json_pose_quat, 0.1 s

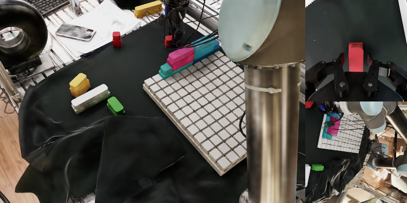R 697 -210 24, -1 0 -100, -87 49 0, 57. Camera 133 387 716, 45 -40 -80, -65 -76 2
{"arm": {"position": [0.697, -0.210, 0.024], "rotation": [0.003, 0.504, -0.863, 0.000], "gripper": 0.057}}

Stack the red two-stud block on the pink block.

{"arm": {"position": [0.698, -0.211, 0.018], "rotation": [0.003, 0.504, -0.864, -0.001], "gripper": 0.056}}
